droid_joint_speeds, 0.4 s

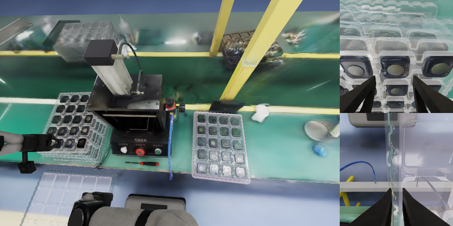R joints -60 14 -96 -104 -38 2 -68, 254 91 70, -1 0 -100, 1 100 0, 12. L joints -42 61 -46 -81 -94 -53 -13, 461 381 101, 25 1 -97, -5 100 0, 46. Camera 350 -176 671, 43 7 -90, 6 -100 -5

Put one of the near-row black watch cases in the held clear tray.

[0.00, 0.00, 0.00, 0.00, 0.00, 0.00, 0.00, 1.00, 0.03, -0.02, 0.00, 0.04, 0.00, 0.04, -0.01, 0.48]
